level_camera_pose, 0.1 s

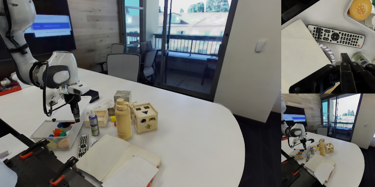R -331 447 621, -3 100 0, -48 -2 88, 0. Camera 653, -1 43 90, 100 1 0
R417612405497600500452498588000

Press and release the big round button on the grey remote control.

R418623405497600501454498589000
